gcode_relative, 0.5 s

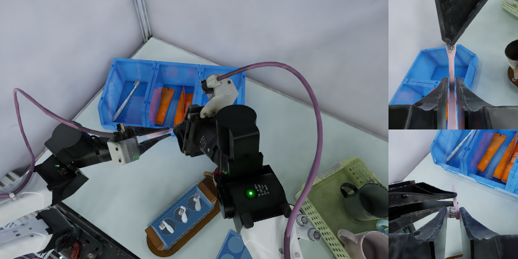R 342 129 291, 37 85 -38, 74 -51 -43, 14. L 330 171 243, 72 -69 1, -60 -64 -48, 9. Camera 149 -28 770, 38 24 -89, 52 -86 -2

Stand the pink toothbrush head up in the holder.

T1 G91 G1 X-2.6 Y2.2 Z-0.3 A0.1 B0.0 C0.3 S0.0
T2 G91 G1 X-1.0 Y-1.4 Z0.0 A0.3 B0.0 C-0.3 S25.7
